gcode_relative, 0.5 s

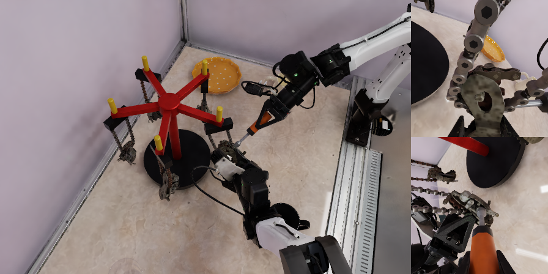R 306 -119 176, 43 66 -62, -7 -66 -75, 24. L 346 -21 118, 59 -76 -27, -49 -60 63, 35. Camera 242 413 885, 23 -50 -83, -91 -41 0

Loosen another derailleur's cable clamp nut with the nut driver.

T1 G91 G1 X2.6 Y2.8 Z-2.2 A7.7 B13.9 C-11.4 S0.0
T2 G91 G1 X0.1 Y0.3 Z-0.2 A0.1 B-0.1 C0.1 S0.3
